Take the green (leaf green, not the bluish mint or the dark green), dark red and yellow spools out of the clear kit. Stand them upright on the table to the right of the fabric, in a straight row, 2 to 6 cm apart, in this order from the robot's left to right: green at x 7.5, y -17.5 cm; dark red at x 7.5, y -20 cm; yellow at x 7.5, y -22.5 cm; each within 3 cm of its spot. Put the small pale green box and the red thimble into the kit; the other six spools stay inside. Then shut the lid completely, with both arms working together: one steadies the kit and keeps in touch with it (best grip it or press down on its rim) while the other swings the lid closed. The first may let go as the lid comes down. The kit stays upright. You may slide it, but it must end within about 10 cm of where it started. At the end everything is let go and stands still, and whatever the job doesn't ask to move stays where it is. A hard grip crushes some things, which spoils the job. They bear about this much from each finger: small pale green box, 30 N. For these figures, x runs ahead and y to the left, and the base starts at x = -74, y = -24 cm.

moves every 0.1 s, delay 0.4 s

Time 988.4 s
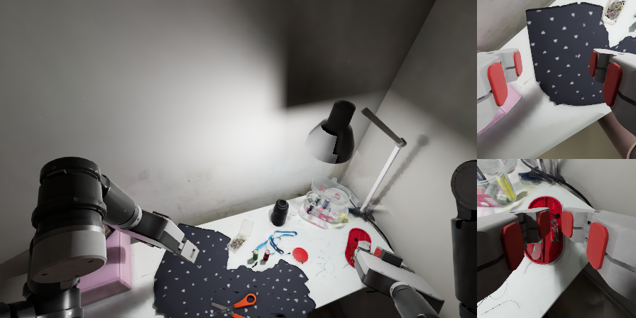C546 R609679322532571563588503453022e594566299 L459658313507598521593501464105e428608272 E500547

hold
hold
hold
hold
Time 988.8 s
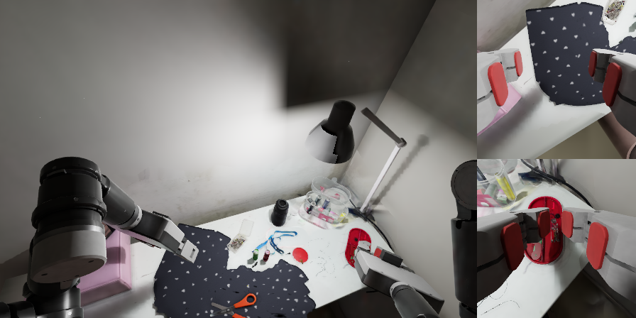C546 R609679322532571563588503453022e594566299 L459658313507598521593501464105e428608272 E500547

hold
hold
hold
hold
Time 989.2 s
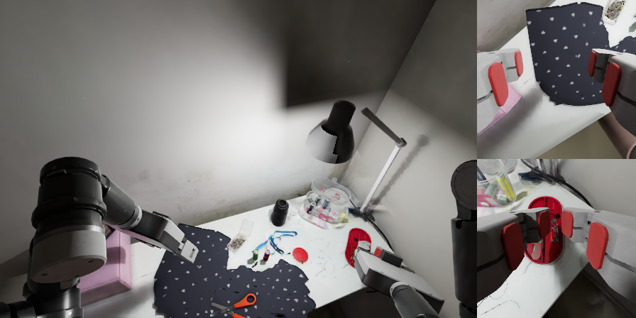C546 R609679322532571563588503453022e594566299 L459658313507598521593501464105e428608272 E500547

hold
hold
hold
hold
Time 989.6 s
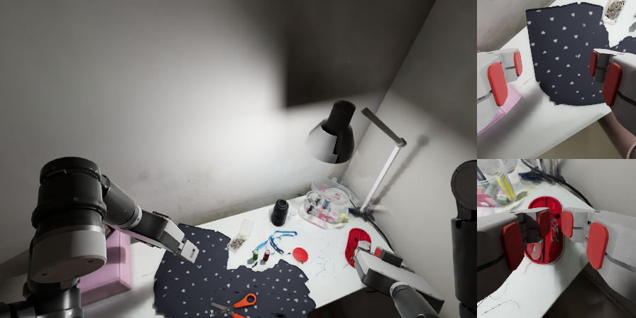C546 R609679322532571563588503453022e594566299 L459658313507598521593501464106e428608272 E500547

hold
hold
hold
hold
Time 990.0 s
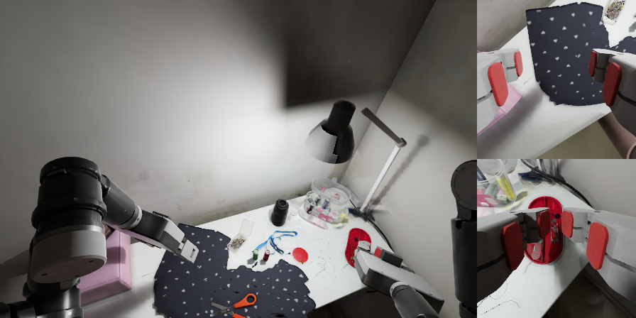C546 R609679322532571563588503453022e594566299 L459658313507598521593501464105e428608272 E500547

hold
hold
hold
hold
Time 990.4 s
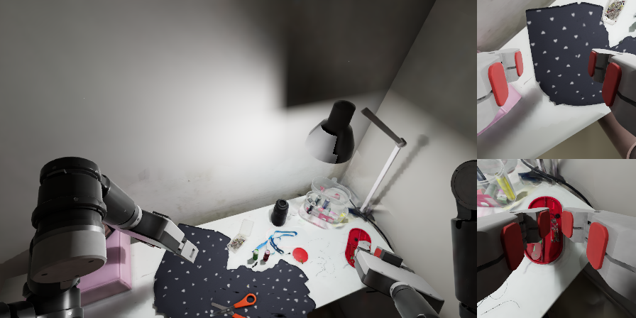C546 R609679322532571563588503453022e594566299 L459658313507598521593501464105e428608272 E500547

hold
hold
hold
hold
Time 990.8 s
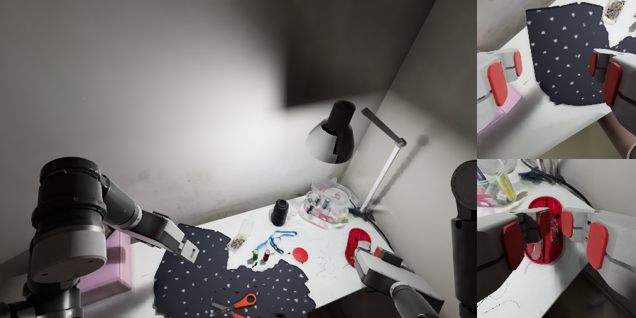C546 R609679322532571563588503453022e594566299 L459658313507598521593501464105e428608272 E500547

hold
hold
hold
hold
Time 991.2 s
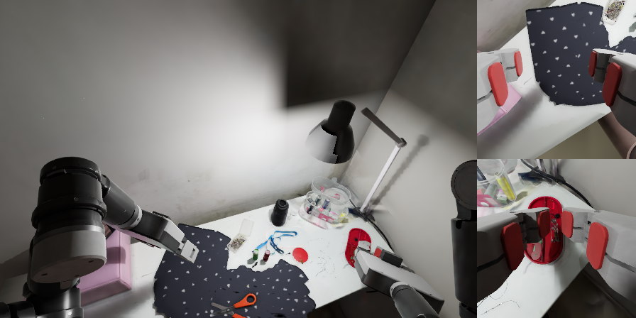C546 R609679322532571563588503453022e594566299 L459658313507598521593501464105e428608272 E500547

hold
hold
hold
hold
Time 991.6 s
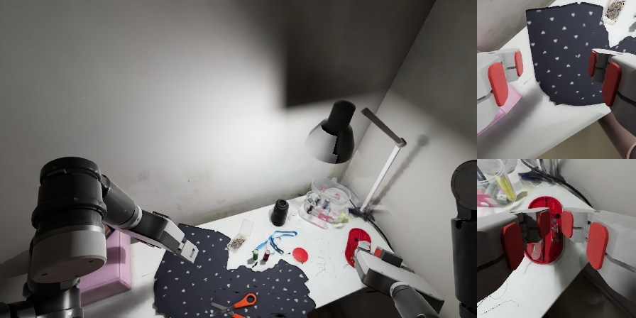C546 R609679322532571563588503453022e594566299 L459658313507598521593501464105e428608272 E500547

hold
hold
hold
hold
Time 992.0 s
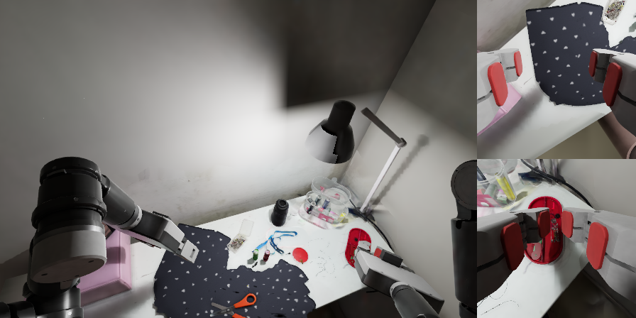C546 R609679322532571563588503453022e594566299 L459658313507598521593501464106e428608272 E500547

hold
hold
hold
hold
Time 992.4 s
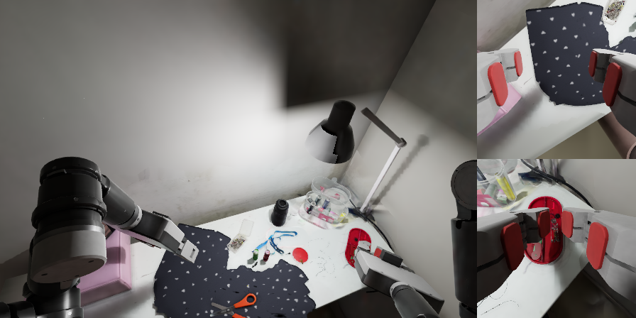C546 R609679322532571563588503453022e594566299 L459658313507598521593501464105e428608272 E500547

hold
hold
hold
hold
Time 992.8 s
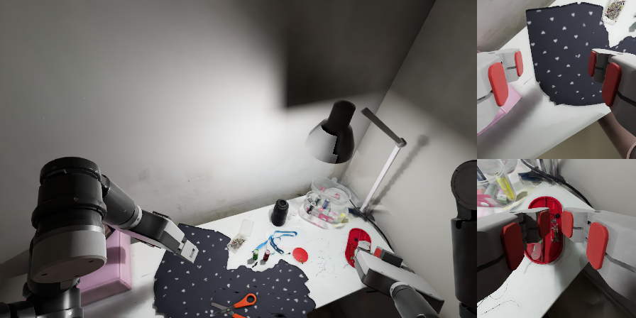C546 R609679322532571563588503453022e594566299 L459658313507598521593501464105e428608272 E500547

hold
hold
hold
hold
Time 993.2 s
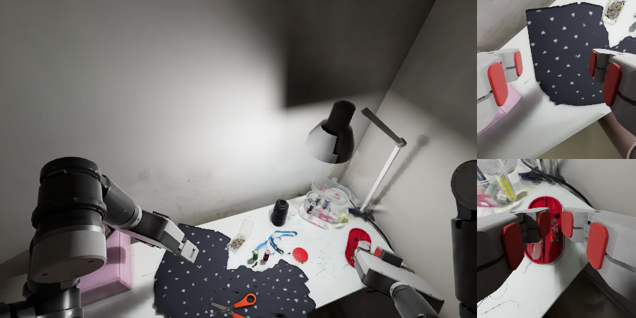C546 R609679322532571563588503453022e594566299 L459658313507598521593501464106e428608272 E500547

hold
hold
hold
hold
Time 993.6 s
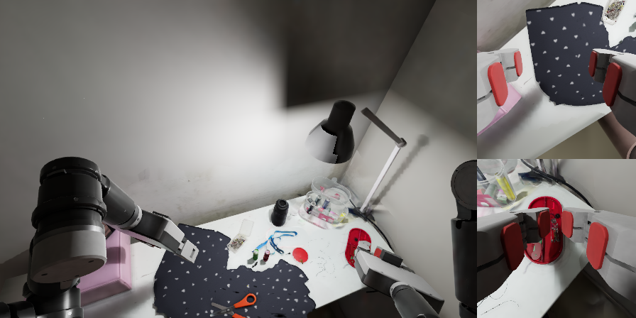C546 R609679322532571563588503453022e594566299 L459658313507598521593501464105e428608272 E500547

hold
hold
hold
hold
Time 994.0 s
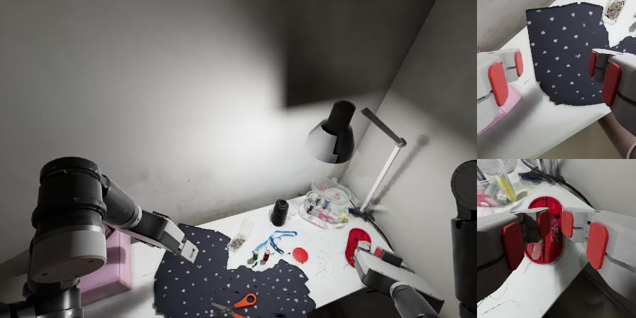C546 R609679322532571563588503453022e594566299 L459658313507598521593501464105e428608272 E500547

hold
hold
hold
hold
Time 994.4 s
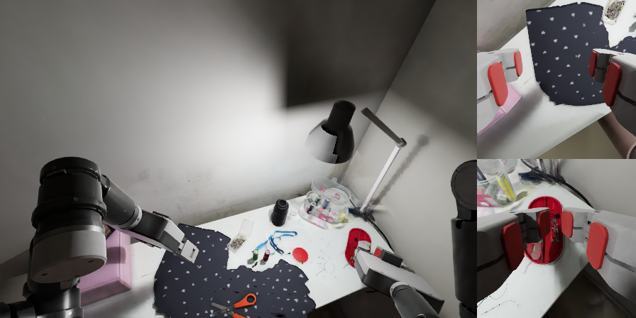C546 R609679322532571563588503453022e594566299 L459658313507598521593501464106e428608272 E500547

hold
hold
hold
hold
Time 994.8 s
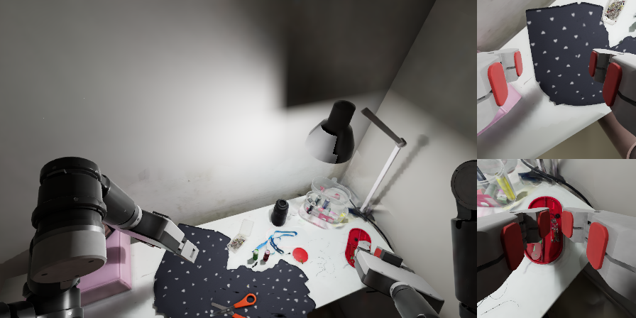C546 R609679322532571563588503453022e594566299 L459658313507598521593501464105e428608272 E500547

hold
hold
hold
hold
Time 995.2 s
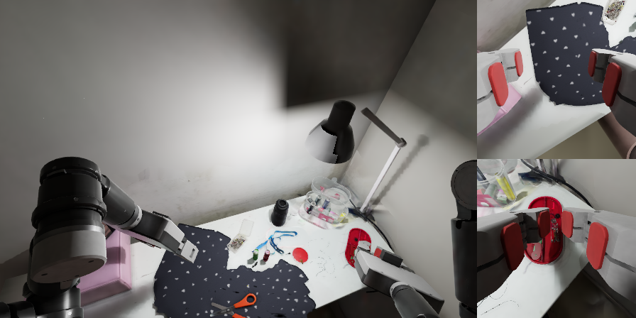C546 R609679322532571563588503453022e594566299 L459658313507598521593501464104e428608272 E500547

hold
hold
hold
hold
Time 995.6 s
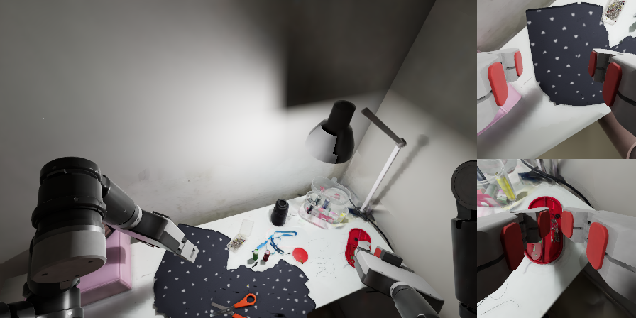C546 R609679322532571563588503453022e594566299 L459658313507598521593501464105e428608272 E500547

hold
hold
hold
hold
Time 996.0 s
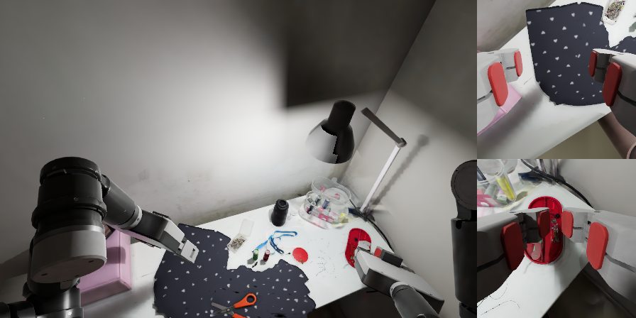C546 R609679322532571563588503453022e594566299 L459658313507598521593501464105e428608272 E500547

hold
hold
R500503496
R501506493
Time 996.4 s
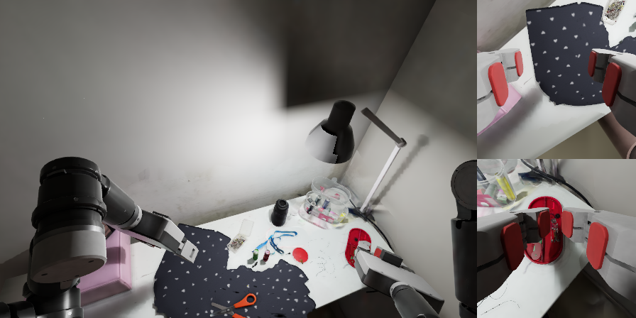C546 R609679322532571563588503453022e594566299 L459658313507598521593501464105e428608272 E500547

R501506492
R500506493
R500507494
R500506495
